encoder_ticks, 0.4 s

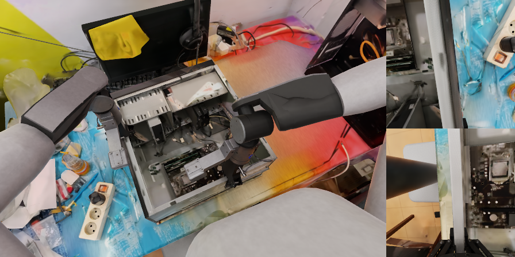R joints 111 45 -120 -127 79 60 25, 225 -89 164, -18 15 -97, 98 -6 -20, 10. L joints -108 26 127 -73 3 -51 -56, 482 163 159, 0 2 -100, 6 100 2, 20. Camera 119 68 832, 42 -18 -89, -39 -92 0
3310,2559,678,602,2946,2727,2332,10,824,2340,3497,1216,2086,1465,1411,20

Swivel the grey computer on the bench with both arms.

3320,2519,675,612,3052,2712,2258,0,838,2317,3477,1277,2110,1410,1438,0
